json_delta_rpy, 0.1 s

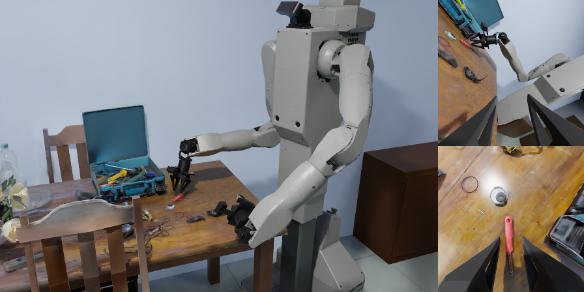R 487 -352 48, 41 15 -90, 35 -94 1, 39. L 500 98 177, -48 -87 12, -35 31 89, 52. Base. Head -23 60. Camera 1379 1114 894, -58 -74 -34, -79 61 0

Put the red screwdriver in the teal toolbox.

{"right": {"position": {"x": -4.6, "y": 0.1, "z": -5.7}, "rotation": {"roll": 0.1, "pitch": 0.0, "yaw": 1.0}}, "left": {"grip": 0.60}}
